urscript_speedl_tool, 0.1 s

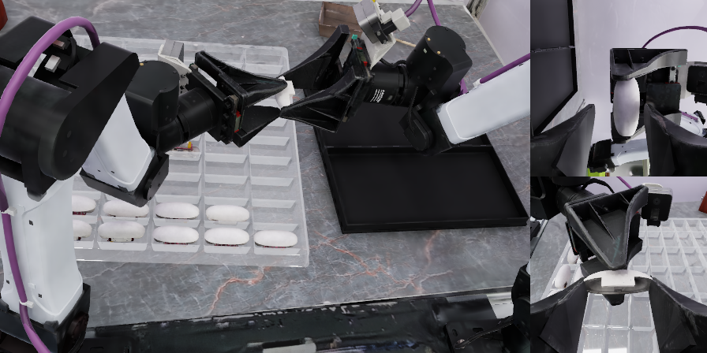R 115 533 586, -99 -9 -11, -11 2 99, 58. L 95 542 584, 74 0 68, -1 -100 2, 47. Camera 713, 12 77 63, 99 -16 0

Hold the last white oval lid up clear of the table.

speedl(in_tool([0.000, 0.000, 0.000, 0.00, 0.00, 0.00]), a=5) # right
rq_move(118) # right
speedl(in_tool([0.004, -0.003, -0.002, 0.00, 0.00, 0.00]), a=5) # left
rq_move(116) # left
